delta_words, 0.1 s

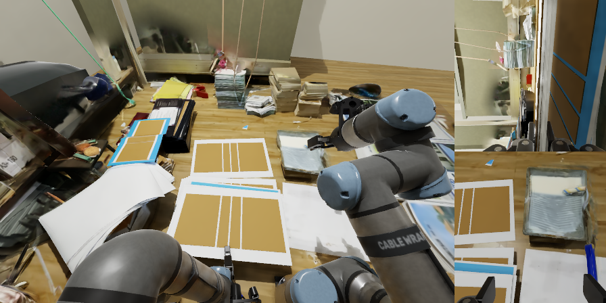R 326 458 439, 2 86 51, 100 0 -3, 88. L -5 795 212, -6 8 99, 1 100 -8, 12. Camera 894, -1 73 68, 100 1 0

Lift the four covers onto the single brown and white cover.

L right 2 up 7 tipaway 1 close 12
